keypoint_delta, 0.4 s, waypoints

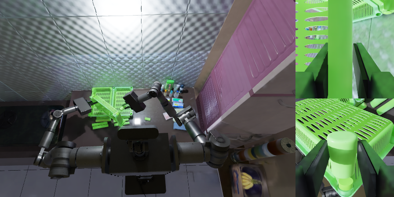R -174 1107 510, -70 72 3, 61 61 -51, 23. L -441 1232 612, 74 41 54, -63 12 77, 15. Camera 1419, 0 89 46, 100 0 0

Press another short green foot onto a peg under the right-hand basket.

R489501484503503497497497502 L500500500509498489491502511
